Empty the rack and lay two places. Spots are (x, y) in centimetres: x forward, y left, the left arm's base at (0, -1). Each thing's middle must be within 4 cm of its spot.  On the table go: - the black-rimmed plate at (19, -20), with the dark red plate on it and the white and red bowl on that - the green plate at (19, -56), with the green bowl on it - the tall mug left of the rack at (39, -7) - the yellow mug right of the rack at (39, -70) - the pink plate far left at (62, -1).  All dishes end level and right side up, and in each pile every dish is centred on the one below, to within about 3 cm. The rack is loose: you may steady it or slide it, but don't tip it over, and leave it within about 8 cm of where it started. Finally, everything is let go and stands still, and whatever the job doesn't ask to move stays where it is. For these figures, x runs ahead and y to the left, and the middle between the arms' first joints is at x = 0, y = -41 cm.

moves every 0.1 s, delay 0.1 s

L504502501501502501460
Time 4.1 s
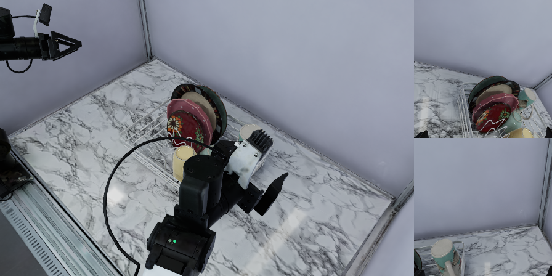C547 R527621349567513573571516431093 L409626455589520541545446429093

L508505501502503501460
L518510503505508502460
L525513504508511503472
L534515506511516503478
L539514507514519502492
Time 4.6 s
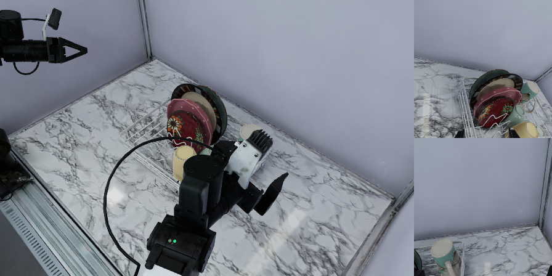C547 R527621349567513573571516431093 L413630456590524538544448427035

L531506505513516500500
L531505503514518499500
L532503502515520499500
L527500503514517498500
L531503505514518499500
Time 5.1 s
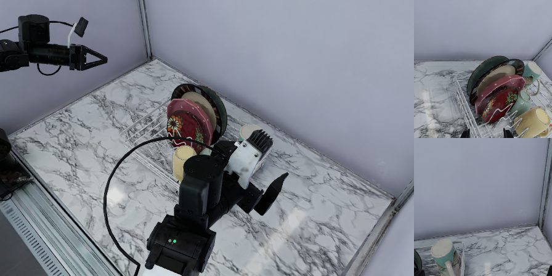C547 R527621349567513573571516431093 L427641459593529521532459415027

L533497505516520497500
L528488504516517495500
L530491506516518495500
L531494505517520495500
L528488505515517494500
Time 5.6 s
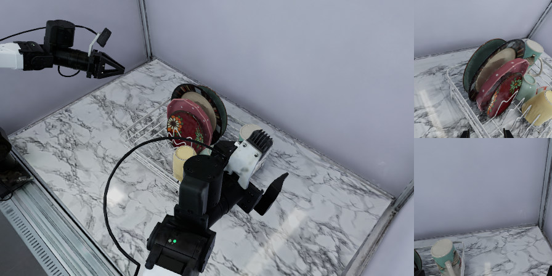C547 R527621349567513573571516431093 L436650460594533507518467407027

L530496506515518496500
L530500505515520496500
L526494505514518495500
L528503505513519497500
L528507504513520497500
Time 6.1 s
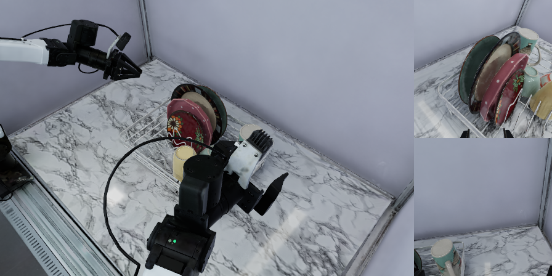C547 R527621349567513573571516431093 L448656463593534490497480402027

L525502504512517497500
L524509503511518498500
L520511500510517499500
L522509500510517498500
L515506498508514498500
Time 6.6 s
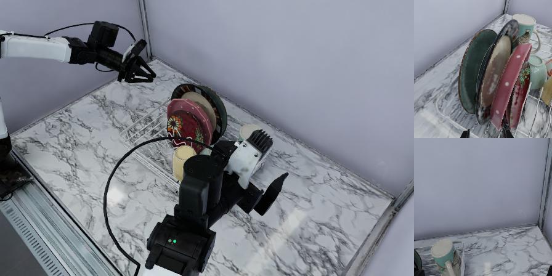C547 R527621349567513573571516431093 L458662466591536478480492402027

L512505496506513498500
L511501496505512498500
L513499497505511497500
L511501496504510498500
L508502496503509498500
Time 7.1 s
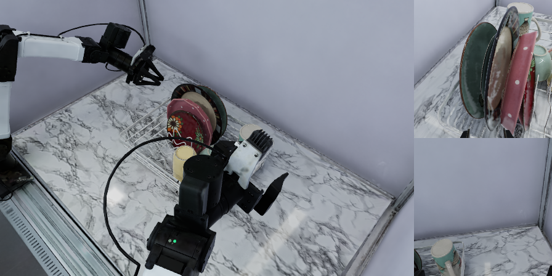C547 R527621349567513573571516431093 L463667468588538472470499405027

L507499495502508498500
L507497495502507498500
L508497495502507498500
L509497495502508498500
L508497494501507498500
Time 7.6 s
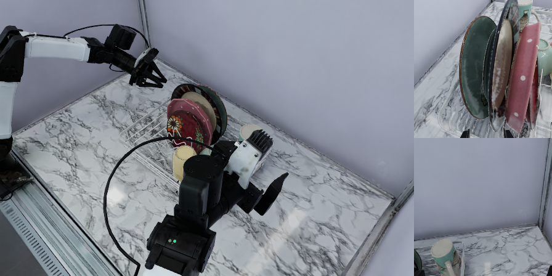C547 R527621349567513573571516431093 L465669469586540469466502406027

L505497493500507498500
L503495492500506498500
L503493492500505498500
L503492493500505498500
L503492493499504498500
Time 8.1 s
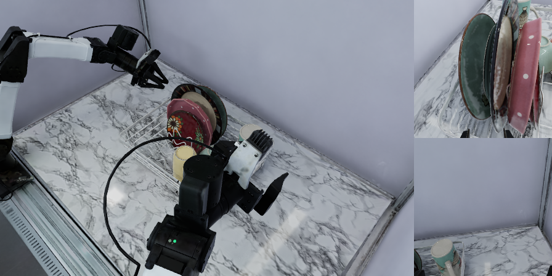C547 R527621349567513573571516431093 L466671469586540468463503407027

L503493494499504498500
L501497495
L501499497
hold
hold
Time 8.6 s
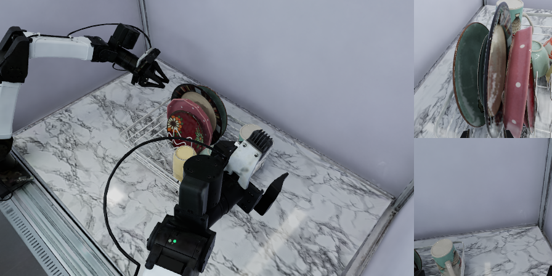C547 R527621349567513573571516431093 L467669467585538464460503408027

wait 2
L504501499
L508503498
L516506494
L520508493
L518506496
L517504499500496500500
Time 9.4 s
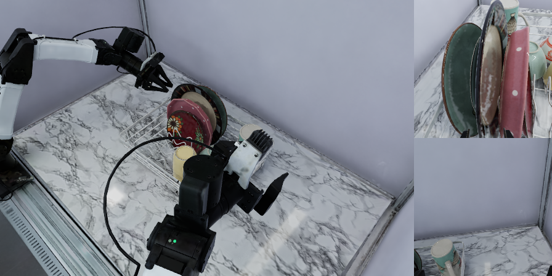C547 R527621349567513573571516431093 L471671463583539461457502410027

L516501504501495500500
L516499506501494499500
L515500505501495499500
L512502504501495500500
L512501505501495500500
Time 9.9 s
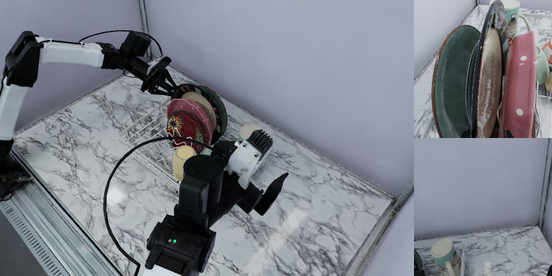C547 R527621349567513573571516431093 L475673461583539460456501410027

L512500505501495499500
L512500505501495499500
L509500506501495499500
L507499507502495499500
L505497508502495499500
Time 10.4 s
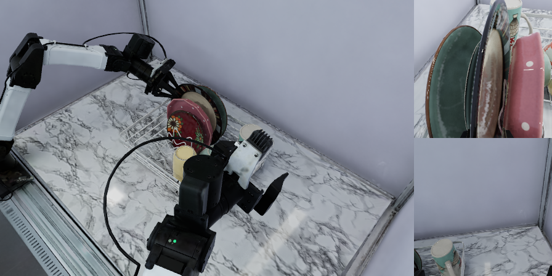C547 R527621349567513573571516431093 L478674460583539460457500410027

L505497508502495499500
L504497508502496499500
L504496507502496499500
L504497507501496499500
L503498505
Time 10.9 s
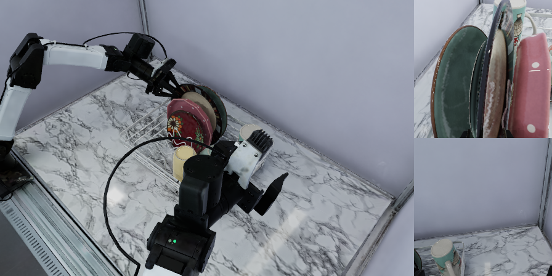C547 R527621349567513573571516431093 L479674461584539463459502409027

L501499503
hold
hold
hold
hold
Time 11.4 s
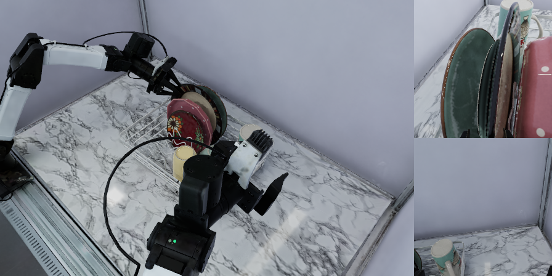C547 R527621349567513573571516431093 L480673462585539465461502408027

L499501499
L499501499
L499501499
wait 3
L499501499500501500473
L499501499500501500473
L499501499500501500487
hold
hold
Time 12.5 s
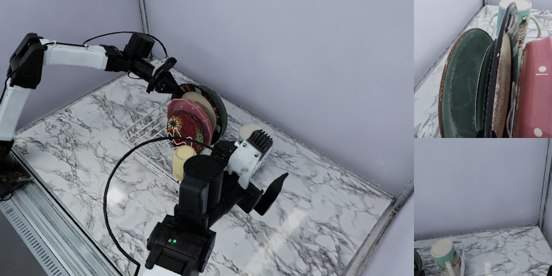C547 R527621349567513573571516431093 L479673462585539464460503408005

hold
L498500499501500499496
L497499497503500498496
L495497494506500495496
L492494491508499494496
L490492490509499494496
L490489489510499494497
L492485491509500495497
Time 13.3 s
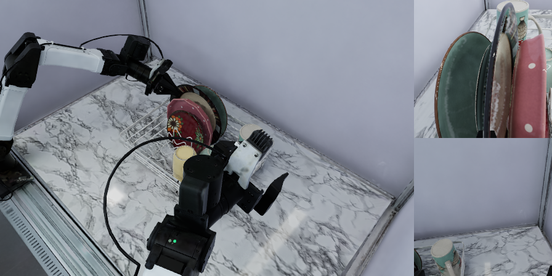C547 R527621349567513573571516431093 L478673460588535467461511409004

L494481493508500495497
L497475496506500496497
L498469498505500496497
L500461501505500497497
L501453502505500497497
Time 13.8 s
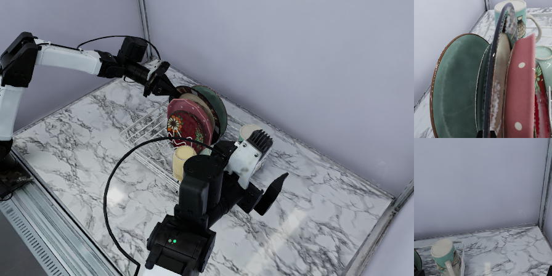C547 R527621349567513573571516431093 L477673459588535468461515409004

L503442504504500496497
L505433504504501494497
L506421503503502492497
L506428501502503491497
L507424500501503490496
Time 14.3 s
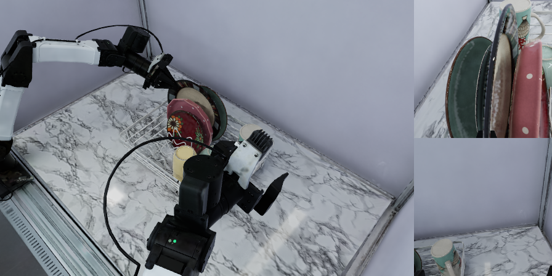C547 R527621349567513573571516431093 L478666461586542471462514409004

L505416500498503487496
L504426498498503487497
L501423498497504486497
L498420499493504483497
L497426498494505483497
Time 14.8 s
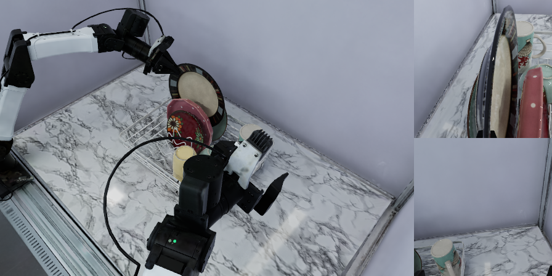C547 R527621349567513573571516431093 L480653463587540472464513408004

L496415497493505478497
L497424496496506479497
L498426496500506478497
L497421494501506477497
L497425493503507478497
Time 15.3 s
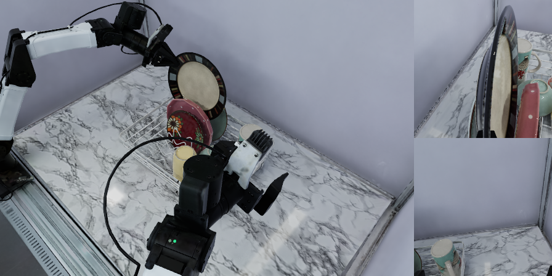C547 R527621349567513573571516431093 L479647464589535470467502406004

L496428493504506479497
L495422493503506477497
L495425493504506478497
L494426493505506478497
L493430493506506479497
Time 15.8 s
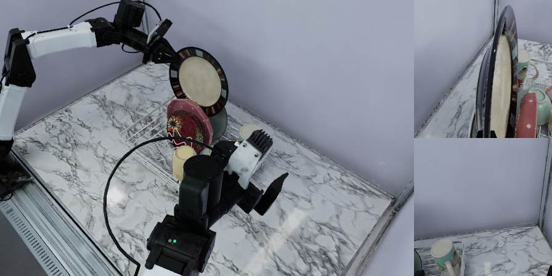C547 R527621349567513573571516431093 L480644465590530469467499405004

L493432493507506480497
L493433493507506480497
L492435493508506481497
L493437493508505482497
L493443493508504483497
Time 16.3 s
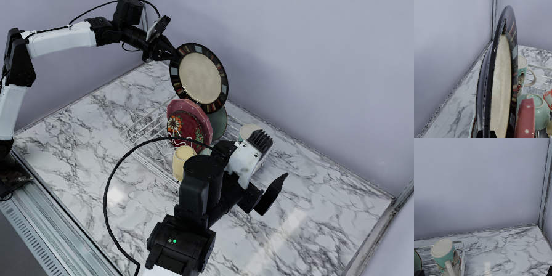C547 R527621349567513573571516431093 L480640465591526466465500406004

L494453493507503486497
L496467496506501490497
L500485500504500495497
L504503505
L506516508499497504497
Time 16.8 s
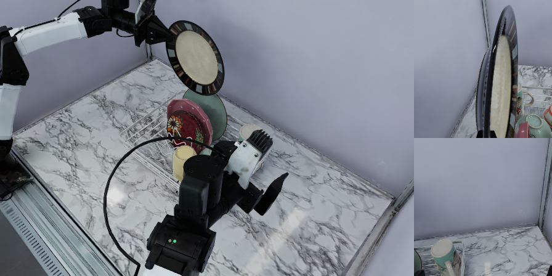C547 R527621349567513573571516431093 L477622461592513462461513409004

L506521508498497505497
L506521508498497505497
L506520508498497505497
L506520507498497505497
L505519506498498504497
L504518505498499504497
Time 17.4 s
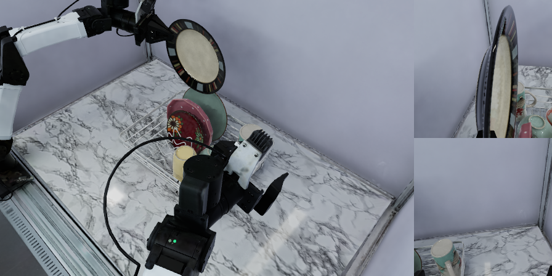C547 R527621349567513573571516431093 L478622462592513464462513408004

L503514503499499503497
L501509501
L500504499
L499501498
L499500498
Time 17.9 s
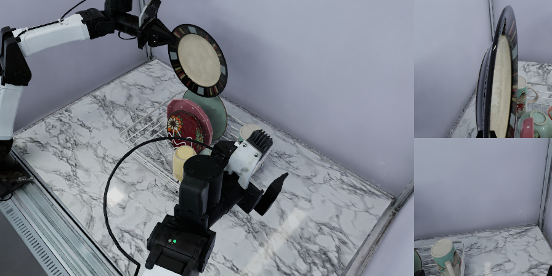C547 R527621349567513573571516431093 L479626463593516466464510407004

L499499498
L499497498
L499496497
L499496498
L499495498
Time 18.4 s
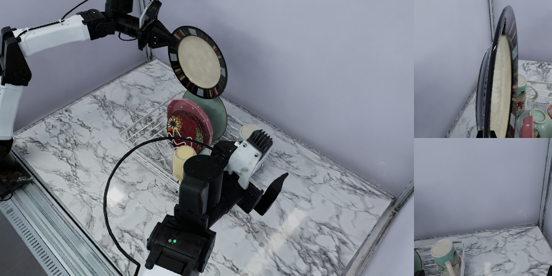C547 R527621349567513573571516431093 L479628463592517466464510407004

L499494498
L499494498
L494492495499501500497
L489489491497501501497
L477486484494502505497
L464482476491502508497
L464476476492502507497
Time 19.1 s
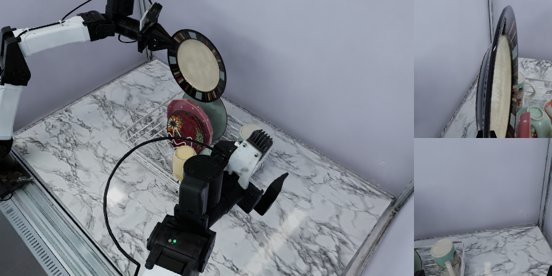C547 R527621349567513573571516431093 L478630463592519465463506407004

L458471473491503506497
L455476472489504507497
L451489470486504511497
L462495476487504511497
L462501476487504512497
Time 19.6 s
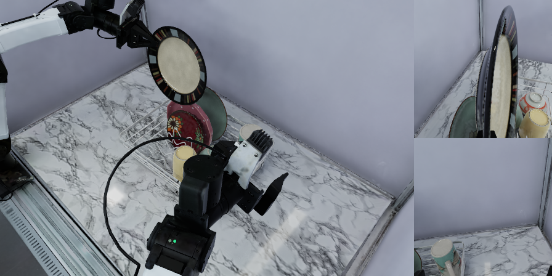C547 R527621349567513573571516431093 L464624455590524463462497407004

L460505475486505512497
L453511472484506514497
L460506475486506511497
L460505473487507510497
L459508472487508509497
